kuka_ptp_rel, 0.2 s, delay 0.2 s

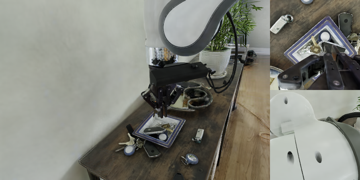R joints -3 21 5 -116 -3 137 43, 600 18 116, -1 0 -100, 65 76 0, 9. Camera 400 420 427, 54 -71 -45, -82 -57 -8

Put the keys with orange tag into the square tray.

PTP_REL {A1 0.12, A2 1.03, A3 -0.16, A4 -0.02, A5 -0.08, A6 1.07, A7 0.03}
GRIP(0.3)
